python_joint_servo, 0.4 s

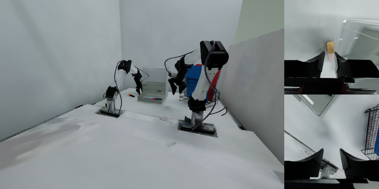R joints 26 71 53 -45 -7 -13, 225 -162 147, 32 32 -89, 70 -71 0, 59. L joints 4 139 112 -49 18 -7, 484 241 23, 21 -31 -93, 4 -94 33, 34. Camera -700 -224 399, 89 34 -29, 36 -93 0
right.servo_j([0.456, 1.238, 0.928, -0.789, -0.116, -0.228])
right.gripper.move(0.059)
left.servo_j([0.067, 2.424, 1.956, -0.864, 0.309, -0.127])
left.gripper.move(0.034)

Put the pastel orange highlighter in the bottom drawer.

right.gripper.move(0.060)
left.servo_j([0.059, 2.430, 1.952, -0.834, 0.306, -0.133])
